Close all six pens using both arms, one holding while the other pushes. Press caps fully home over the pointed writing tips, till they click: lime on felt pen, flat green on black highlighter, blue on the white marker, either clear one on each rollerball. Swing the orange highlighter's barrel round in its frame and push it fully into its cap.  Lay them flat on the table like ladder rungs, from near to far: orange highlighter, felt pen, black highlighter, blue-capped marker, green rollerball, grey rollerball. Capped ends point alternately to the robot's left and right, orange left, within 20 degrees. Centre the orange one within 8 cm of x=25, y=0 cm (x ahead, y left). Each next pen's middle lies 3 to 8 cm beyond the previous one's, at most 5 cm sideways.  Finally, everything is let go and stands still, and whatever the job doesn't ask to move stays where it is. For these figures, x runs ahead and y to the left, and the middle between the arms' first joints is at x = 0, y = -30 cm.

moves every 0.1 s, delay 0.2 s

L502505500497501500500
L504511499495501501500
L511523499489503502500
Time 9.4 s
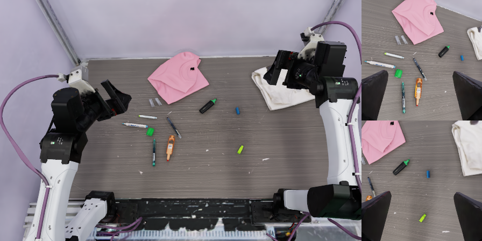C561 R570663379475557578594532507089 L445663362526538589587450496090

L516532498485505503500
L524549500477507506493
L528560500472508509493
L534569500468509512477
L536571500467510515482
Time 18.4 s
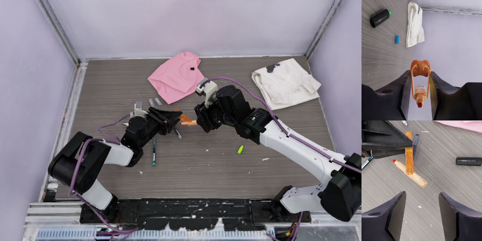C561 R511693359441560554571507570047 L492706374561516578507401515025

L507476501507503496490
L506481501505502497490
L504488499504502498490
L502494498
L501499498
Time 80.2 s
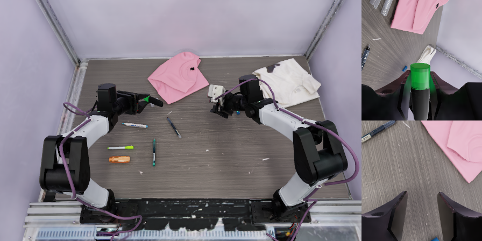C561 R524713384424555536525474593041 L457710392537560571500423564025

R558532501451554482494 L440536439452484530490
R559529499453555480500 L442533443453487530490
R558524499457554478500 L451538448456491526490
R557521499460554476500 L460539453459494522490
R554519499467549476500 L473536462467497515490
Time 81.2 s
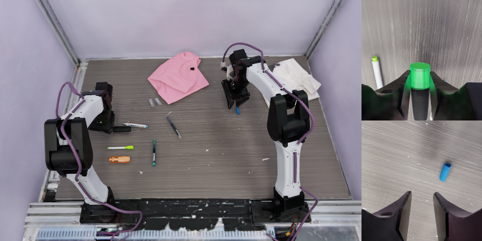C561 R546728393484598512596513523032 L416734371463593507494490599025

R522507501496510492500 L515525484492503493490
R519504501498507493500 L515524482491503493490
R518500502499505494500 L515519483492503493490
R518497502500505495500 L515516485493503493490
R518496502500504495500 L515514485493503493490
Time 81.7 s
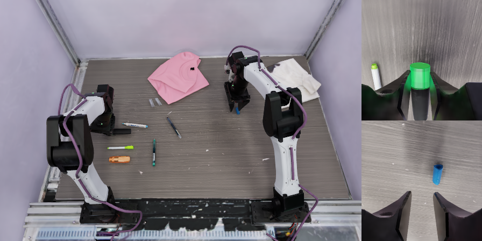C561 R548733393491599505599508512032 L415738370462592506494491599025

R518496502500504495500 L515514484492503493490
R518496502500504495500 L515514483492503493490
R518496502500504495500 L515514483492503493490
R516497502500504495500 L515513484493503493490
R511497501500503497500 L514508489495503493490
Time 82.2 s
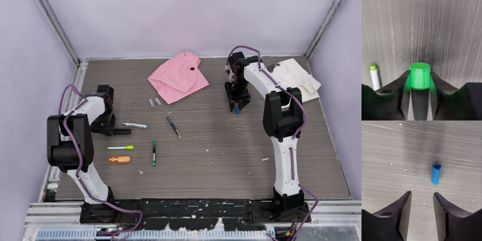C561 R549733393493600505599507511032 L415739370462592505494492599025

R504498500 L512504495497502494490
L509501498499502496490
L506500498
R498500500 L504499499
R498500500 L501499499
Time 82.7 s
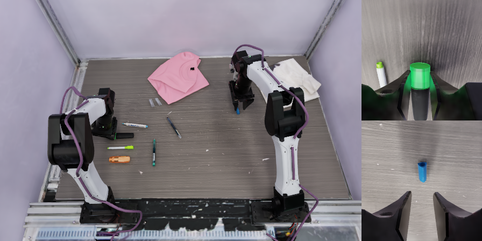C561 R553733393496600505600503507032 L418742367467595502495497600025

R498500500
hold
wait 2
L499499500500500501528
L499499500500500501528
L499499500500500501526
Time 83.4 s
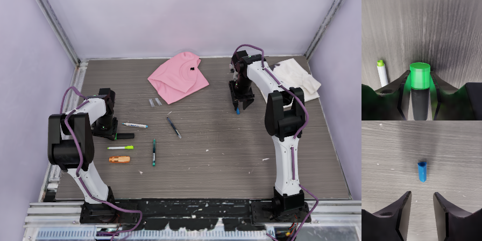C561 R553733393496600505600503507032 L418742367468595501495497600025

hold
L499493498499499501500
L499488495498499500500
L504478498498500499500
L508468504499502497500
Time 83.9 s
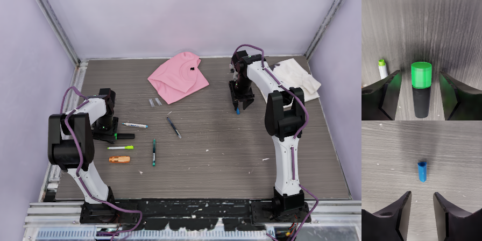C561 R553733393496600505600503507032 L418742366468595500496499600052

L519463517502504493495
L528464525504506489495
L540474530503508484483
L547484532501510481486
L546496531500509482488
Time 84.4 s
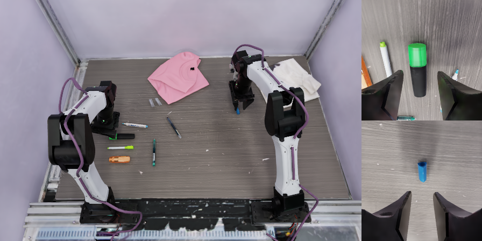C561 R553733393496600505600503507032 L423733369473596500500500600046

L542505528499509484500
L531509520499506488500
L522508518500504491500
L513507513501502494500
L508505510502501495500
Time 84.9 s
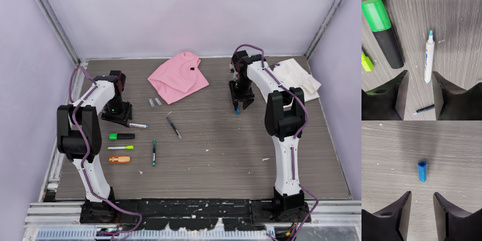C561 R553733393496600505600503507032 L437733378488599501510500600033

L505502510503501496500
L505501510503500497500
L504501510503500497500
L504501509502500497500
L504501509502500497500
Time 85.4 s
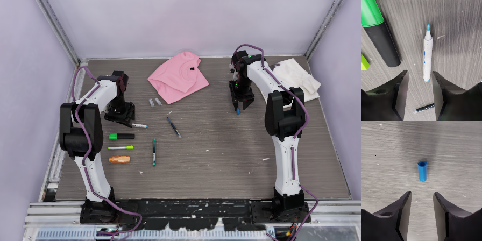C561 R553733393496600505600503507032 L439734379490600500512501599033

L504501509502500497500
L503500509503500498500
L502498508503500499500
L501497507
L500497504
L500499502
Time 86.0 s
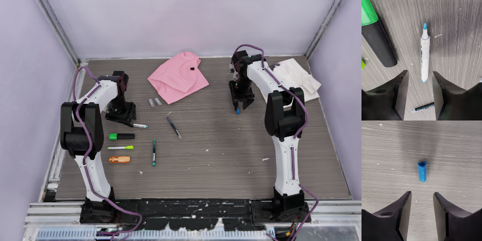C561 R553733393496600505600503507032 L440735380492600501512500599033

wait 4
R499505503501499500500 L498504501
R499509506502498500500 L497508504501499500500
R498515507 L497514504
R499520506 L496519504
R500521502 L496521501
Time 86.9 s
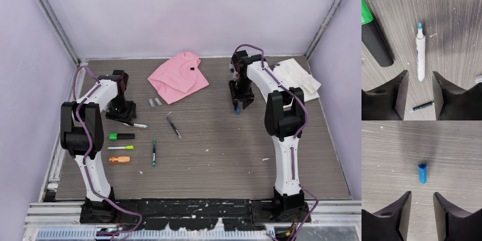C561 R553733394496600506600503507032 L440735381493600503512498599033

R501522498 L496523496
R501520495 L495521494
R501519495498498499500 L495518493
R501516496498498499500 L495515493497499500500
R502514495497498499500 L495513493497499500500
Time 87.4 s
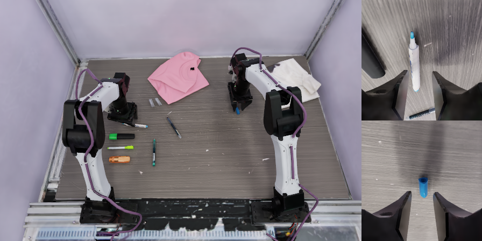C561 R552738396496600508600504507032 L440740383493600504512497599033

R502512494497498499500 L495511493497499500500
R502509493497498499500 L495509493
R501507494 L495507493
R501507494 L495507492497499500500
R501507494 L495507492497499500500
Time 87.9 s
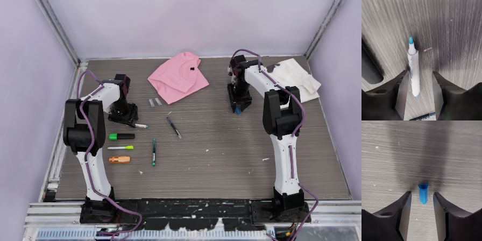C561 R552741396496600507600504508032 L440742383493600504512497599033

R501506494 L495507491497499500500
R501506494 L496506492
R501505495 L497504495
R501503497 L499503497
R500503497 L499503497
R500503497 L499503497
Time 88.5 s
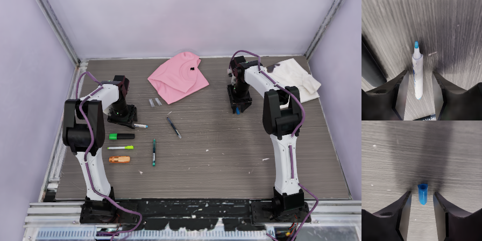C561 R553741395496600506600503509032 L440743382494600503511498599033

R501503497499500500467 L499503497499500501468
R500503497499500500467 L499503497499500501468
R499503497499500501479 L499502498499500501478
R498503497499501501490 L498502498499500501490
R498503497499501501490 L498502498499500501490
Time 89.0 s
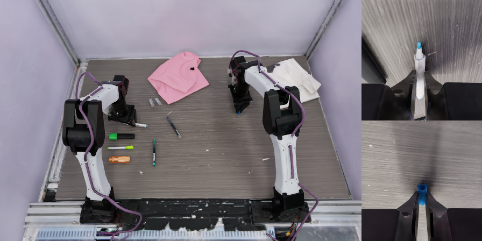C561 R553741395498600506600502509010 L440743382494600503511498599011

R498503497499501501490 L499502498499500501490
R498503497 L499502498
R498502497 L498502498
R498497496 L498496495498500501490
R499492494498500501490 L499491492497500501490
R496481496500497501490 L500480490496504500490
R494471497502494502490 L502469488495508499490
R485464501508487503490 L506462486495516496490
R477457506515480504490 L511456492499523493490
R464454509524469504490 L516457491501532489490
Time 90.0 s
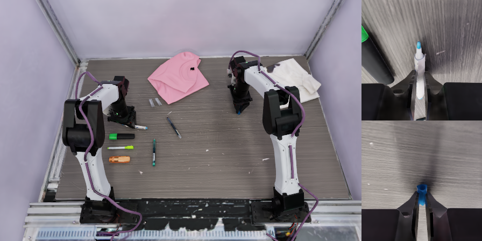C561 R553741394498600505599502512010 L440742379494600498515503599011

R454453511532460505490 L520460488502539486490
R443455510538451505490 L523462484502546483490
R436456510542445505490 L526464482503551482490
R432454511546443504490 L528464482505553480490
R429451512549443505490 L529463482507554479490
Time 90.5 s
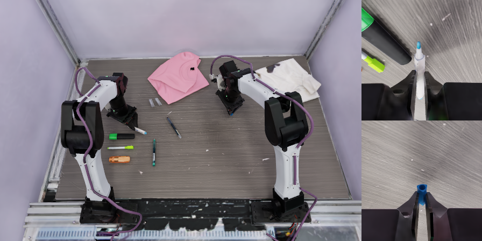C561 R541735388490597521586497552010 L443735372505600493551504586011

R427447512553445505490 L530462482509554478490
R425443511555447506490 L531462482510554478490
R423439509559449506490 L531463482512554477490
R421435507562451507490 L531463481513554476490
R421432504565454508490 L530464481514553475490
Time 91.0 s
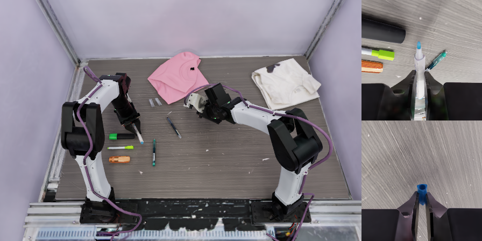C561 R521731382465582545534466588010 L450730364521597486589487543011

R421428500566457509490 L530465480514552474490
R425429497565463511490 L529467480514548475490
R430434495561468511490 L528469480513544476490
R440450491551476510490 L526471483512536479490
R449460488543482509490 L525473486510530481490
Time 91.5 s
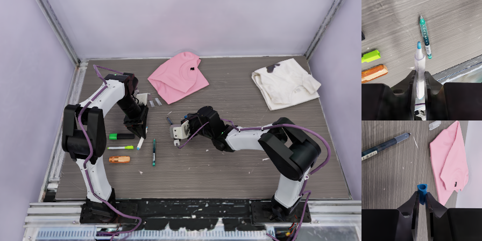C561 R497724378434549556489419558010 L457724356534592480591462485011

R459463488532488509490 L522477491508521485490
R467466488523492509490 L520479495506515488490
R478469491515496509490 L517480499504509491490
R485472495509498508490 L516481501503505493490
R491475500506500508490 L514481502503503494490
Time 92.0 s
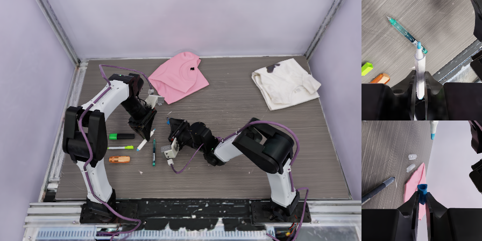C561 R481723372420529553480405523010 L462721353541588475577452457011

R494478503505501507490 L514482502503502494490
R496478504505502507490 L513483501502502495490
R496479504504502507490 L513483501502502495490
R496480504504501506490 L513483501502502495490
R496481504504501506490 L512484501502502495490
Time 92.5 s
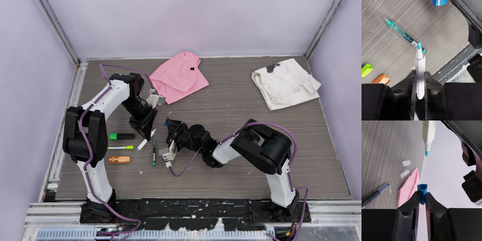C561 R478721370419526552481404519010 L462721353541588475575452455011

R496482504503501506490 L511486501502501495490
R496484503503501505490 L507490500501500496490
R497488503502501504490 L503493499
R497491502 L501495500
R498494502 L500496501
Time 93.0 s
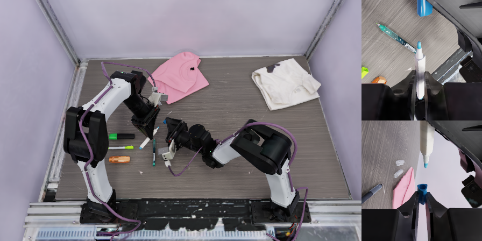C561 R478719371418522554485402516010 L465718353544586475573449454011

R499497501 L500497501
hold
hold
hold
hold
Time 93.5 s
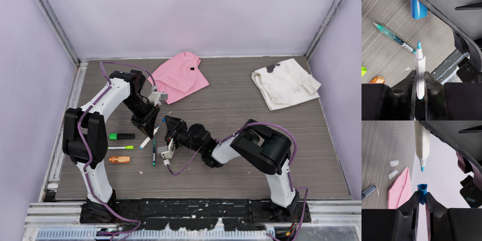C561 R477717371418519554487402514010 L466716353545586476572449453011

R498501498499499500490
R496501496
R494501493499498499490
R493501491499497499490
R493502490499497499490
R493503490499497499490
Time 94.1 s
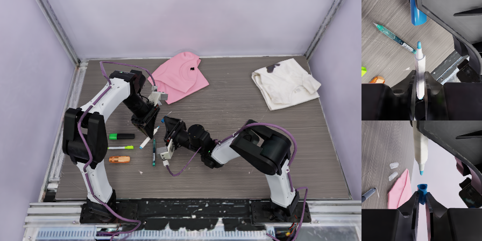C561 R476716370417519553487402515010 L466716353545586476572449453011

R493503490499497499490
R493503490499497499490
R495503493
R496502494
R496501494
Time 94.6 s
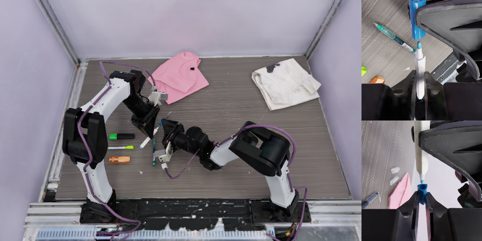C561 R474716368417519552487402515010 L466716353545586476572449453011

R496501495
R497501496
R498501498
R499501498
R499501498
